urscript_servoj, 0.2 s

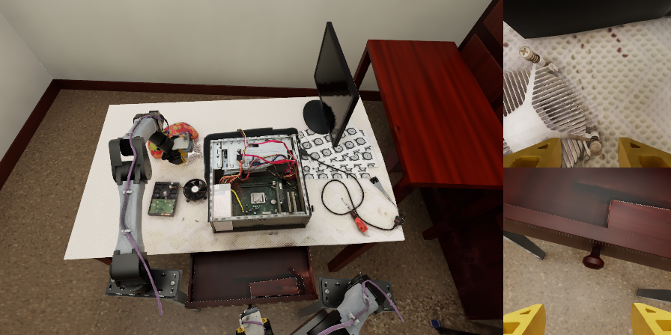R joints 126 135 63 -31 37 109, -92 -14 31, 59 21 -78, 36 -93 2, 49. L joints 9 165 137 -67 31 100, 506 301 51, 0 -52 -85, -100 -1 1, 30. Camera -110 -12 1003, 52 3 -85, 5 -100 0
servoj([2.1993, 2.3582, 1.0974, -0.5330, 0.6484, 1.8988]) # right
rq_move(121) # right
servoj([0.1513, 2.8831, 2.3903, -1.1768, 0.5413, 1.7392]) # left
rq_move(173) # left

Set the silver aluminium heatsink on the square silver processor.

servoj([2.2064, 2.3318, 1.0953, -0.5825, 0.6524, 1.9438]) # right
rq_move(119) # right
servoj([0.1520, 2.8843, 2.3528, -1.1378, 0.5488, 1.7241]) # left
